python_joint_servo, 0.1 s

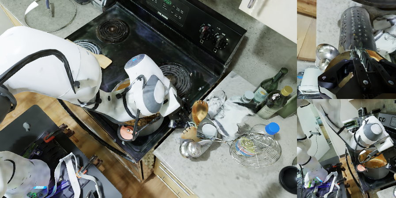R joints -13 18 -16 -126 -69 156 108, 533 -336 144, 17 -60 -78, 96 27 0, 15. Camera 208 -416 936, 34 29 -89, 66 -75 1
arm.servo_j([-0.223, 0.308, -0.281, -2.200, -1.211, 2.715, 1.884])
arm.gripper.move(0.015)

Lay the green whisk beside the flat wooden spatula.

arm.servo_j([-0.224, 0.319, -0.284, -2.195, -1.218, 2.721, 1.893])
arm.gripper.move(0.000)
